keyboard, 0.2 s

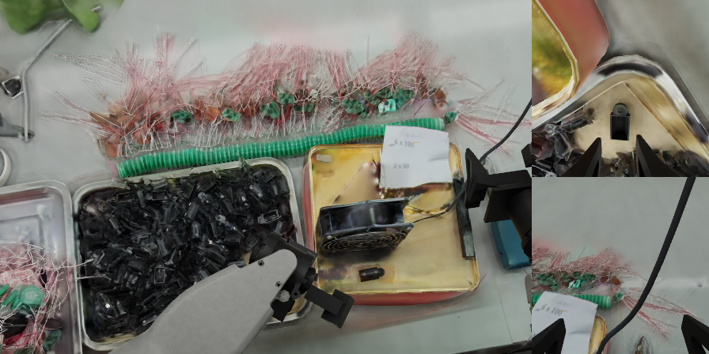R 325 851 333, -13 38 92, 99 -1 15, 90. L 17 972 178, -1 99 10, -47 8 -88, 26. Camera 1022, 0 94 33, 100 0 0

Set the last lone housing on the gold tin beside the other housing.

R> x1 L> a1 f16 s1 j2
